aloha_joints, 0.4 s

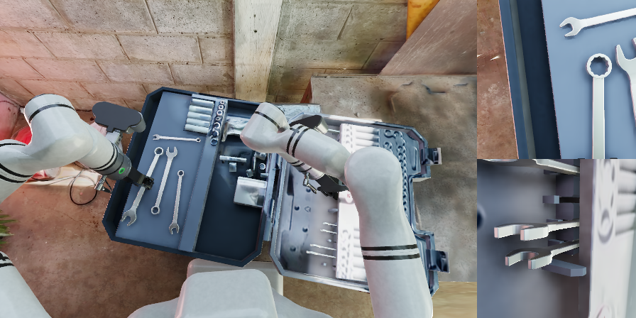R joints 94 92 -162 -50 -85 -117 243, 289 -281 45, -29 -70 -65, -9 -66 75, 50. L joints -59 -59 112 96 85 104 -216, 306 241 58, -1 0 -100, -28 -96 0, 26. Camera 152 0 705, 33 -1 -94, 1 -100 1
[-1.021, -1.026, 1.958, 1.672, 1.485, 1.819, -3.769, 0.42, 1.640, 1.604, -2.833, -0.873, -1.487, -2.047, 4.238, 0.81]

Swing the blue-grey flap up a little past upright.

[-1.014, -1.032, 1.963, 1.675, 1.493, 1.811, -3.770, 0.40, 1.639, 1.602, -2.833, -0.876, -1.487, -2.046, 4.239, 0.81]
